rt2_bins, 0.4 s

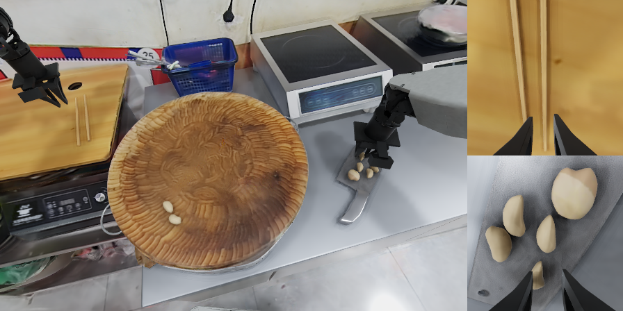R 585 -329 33, -1 -1 -100, 19 98 -1, 25. L 641 544 176, 0 0 -100, -50 87 0, 18. Camera 198 -15 555, 57 9 -81, 7 -100 -6

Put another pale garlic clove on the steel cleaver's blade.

0 124 139 156 128 127 128 181 128 128 128 128 128 128 203
